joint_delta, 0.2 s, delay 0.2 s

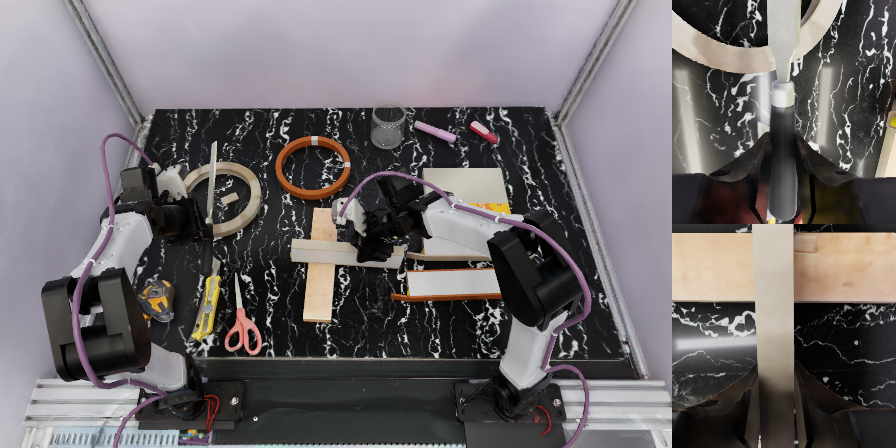R joints 32 106 66 -22 -36 -46, 300 -25 54, 2 70 -72, 100 -4 -1, 22. L joints 11 84 53 -29 22 -3, 326 308 92, 53 -27 -80, 4 -94 35, 19. Camera -174 7 949, 52 2 -85, 1 -100 -2

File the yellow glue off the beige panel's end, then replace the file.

R500500500500500500478 L477425426603650417481
